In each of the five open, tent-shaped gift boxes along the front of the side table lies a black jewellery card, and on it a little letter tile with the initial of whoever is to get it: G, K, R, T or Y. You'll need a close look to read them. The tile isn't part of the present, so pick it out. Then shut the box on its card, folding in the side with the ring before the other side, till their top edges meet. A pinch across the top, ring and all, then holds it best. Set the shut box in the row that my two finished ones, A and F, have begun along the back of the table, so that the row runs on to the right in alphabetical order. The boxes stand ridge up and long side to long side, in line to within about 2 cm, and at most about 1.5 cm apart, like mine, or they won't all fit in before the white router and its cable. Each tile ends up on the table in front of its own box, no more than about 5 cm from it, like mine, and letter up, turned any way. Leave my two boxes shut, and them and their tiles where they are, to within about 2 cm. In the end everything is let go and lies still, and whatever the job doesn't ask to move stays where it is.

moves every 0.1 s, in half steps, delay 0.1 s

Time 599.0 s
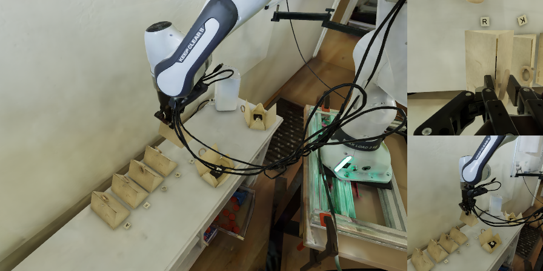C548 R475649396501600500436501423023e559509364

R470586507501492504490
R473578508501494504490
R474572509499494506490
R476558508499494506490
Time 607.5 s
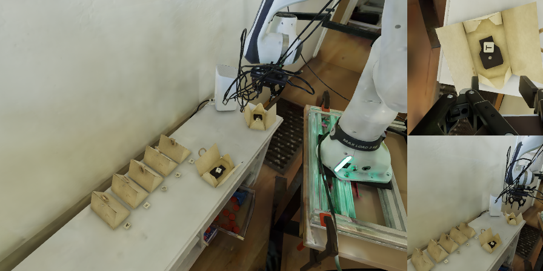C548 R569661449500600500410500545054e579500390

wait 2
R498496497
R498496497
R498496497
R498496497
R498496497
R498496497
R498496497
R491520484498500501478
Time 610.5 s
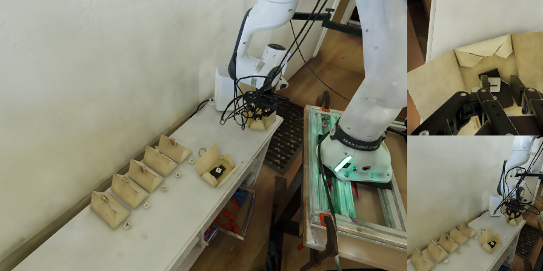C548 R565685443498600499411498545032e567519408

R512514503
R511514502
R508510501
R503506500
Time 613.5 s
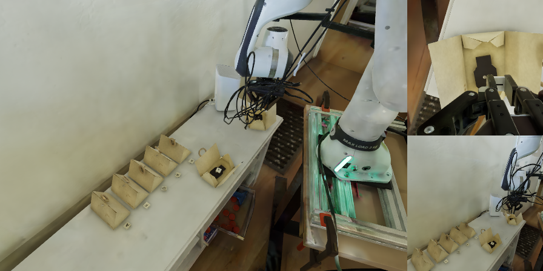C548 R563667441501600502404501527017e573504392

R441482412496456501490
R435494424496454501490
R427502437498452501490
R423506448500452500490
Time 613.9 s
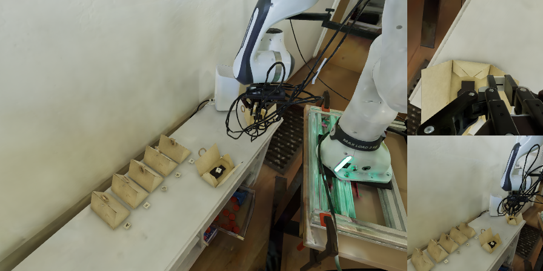C548 R554665428500600500400500505017e574501385

R419512456501450502490
R415516464503450500490
R413524468502450499490
R413528471502450499490
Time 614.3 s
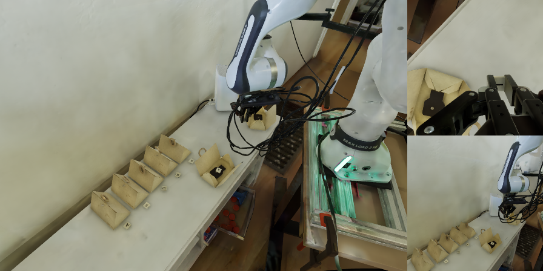C548 R543666420499600499402499481017e572501381

R411530472502450499490
R410532470502450499490
R410532470503450498490
R409532469502450496490
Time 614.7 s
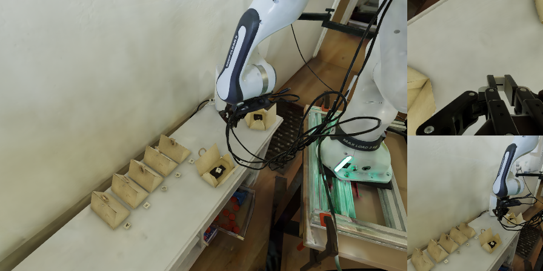C548 R530669414499600499409499459017e566505379

R410532468500450497490
R409532466500450497490
R410534468500450497490
R412536466499450496490
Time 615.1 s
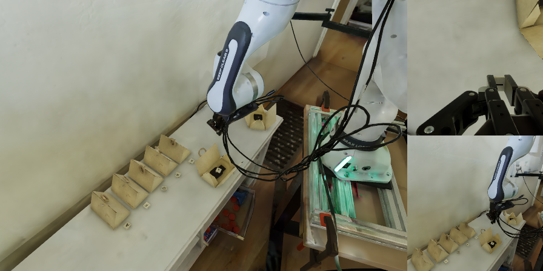C548 R518672408498600500421499439017e560509376

R436530478499462496490
R445536484499470496490
R453540488499476496490
R456542488499480496490
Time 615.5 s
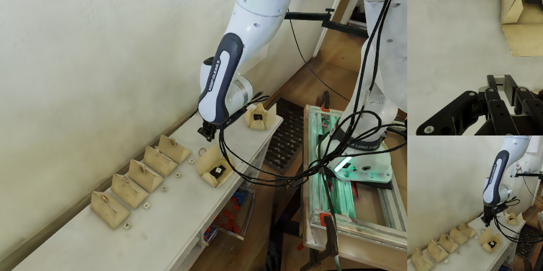C548 R508676404499600500433499426017e555514374

R466534491500484497490
R474534495500488497490
R482534499500492497490
R484532502500494497490
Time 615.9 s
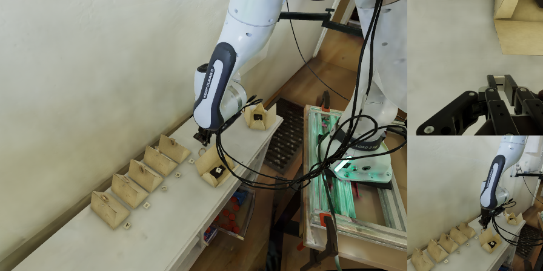C548 R504681401499600500437499422017e551518374

R485530504
R485528506
R485526506
R485526506
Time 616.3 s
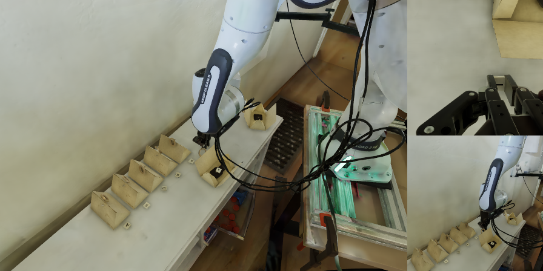C548 R503684401500600499438500422017e549521374

R485526506
R486520508
R487514510
R489508508
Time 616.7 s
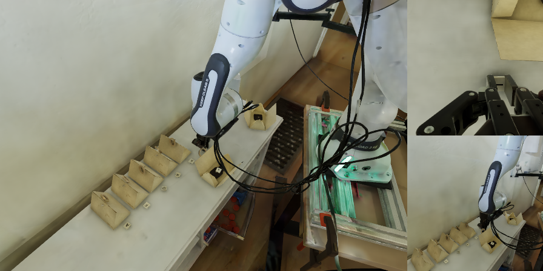C548 R503687400500600499438500421017e548523375

R489506508
R492504506
R496504505
R501502504
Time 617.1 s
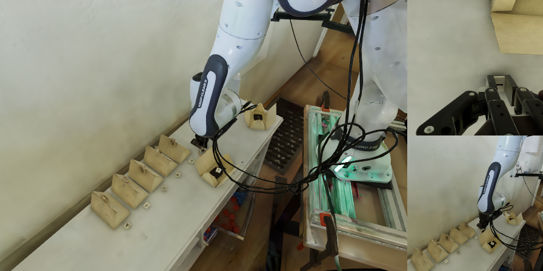C548 R501687401500600499438500421017e547524375

hold
hold
hold
hold
R501498502502500499540
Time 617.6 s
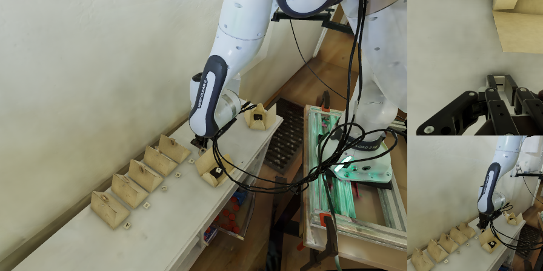C548 R501688401500600500439500421017e547524375

R501496502502500499540
R512462509502502499540
R524428515502504499540
R545416523502520496540
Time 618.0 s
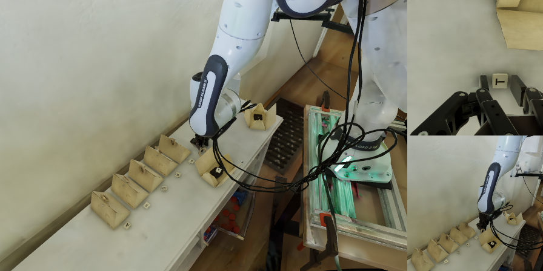C548 R501687403500600501439500420039e547523375

R565412523500536493540
R584426524499548488536
R591440524500554487528
R594454524500556487519
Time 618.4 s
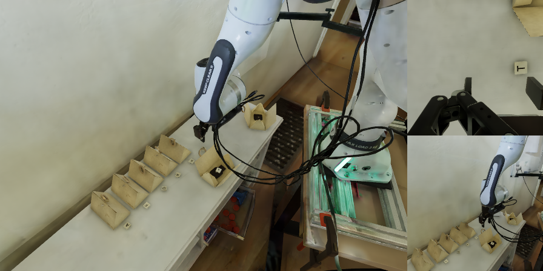C548 R508678411503600503428504430073e552517373

R594460524500558487511
R591464524500558487500
R586464525500560490500
R584462524500560490500
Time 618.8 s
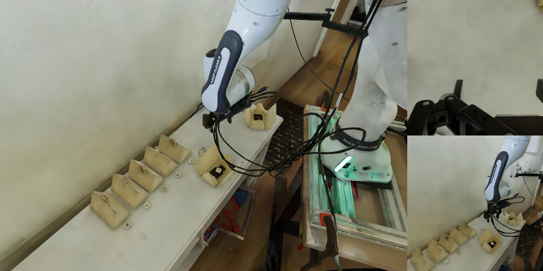C548 R521674418510599503413511452088e556513372

R582462523500560490500
R582462523500560490500
R580464523500560490500
R578466521500560490500
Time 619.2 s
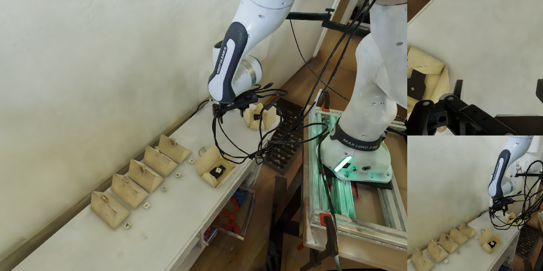C548 R534670426517598502404517478088e558511372

R577466522501560492500
R570468520500554493500
R561470514498548494500
R550474507499540496500
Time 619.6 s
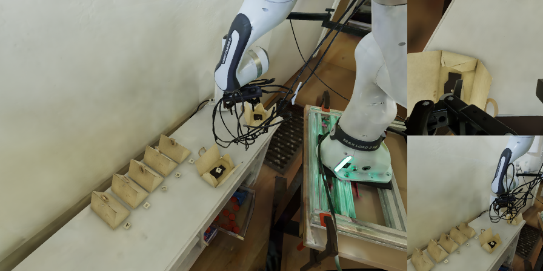C548 R546667434523597499403523505088e559509373

R531478494499528498500
R523482490497518500500
R518482487496512501500
R519482488496508501500
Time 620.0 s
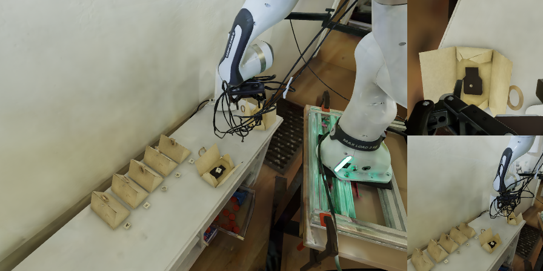C548 R552665437524597498405524517088e560509374

R517482490496508501500
R516484488494506502500
R513484488495506504500
R512484489495504504500
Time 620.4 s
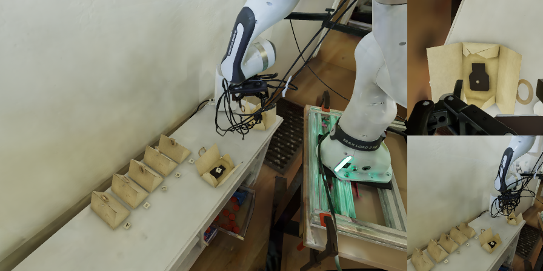C548 R555664439525597498405525519088e561508374

R512484489495504504500
R508486487495504504500
R504488485495502504500
R500488483494502505500
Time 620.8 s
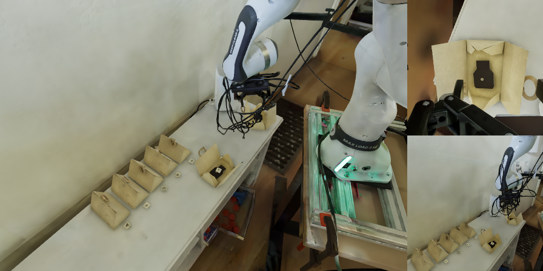C548 R557664440526597497405525520088e561508374

R498488484494502505500e526480511
R498488484494502505500
R497490482494502505500
R495490484495504504500
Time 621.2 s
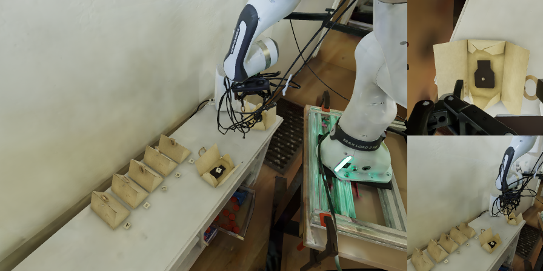C548 R558663440525597497405525520088e562507375

R495494486
R496496491
R499500496
hold
